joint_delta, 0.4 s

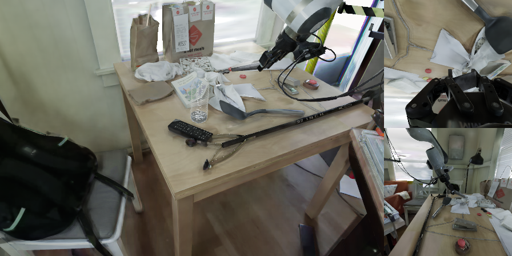R joints -31 21 -8 -129 85 176 -82, 412 -435 163, 39 -29 -88, 62 78 2, 44. Camera 476 466 557, 18 -75 -63, -97 -25 2

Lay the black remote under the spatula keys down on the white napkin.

R638620375565340546900461
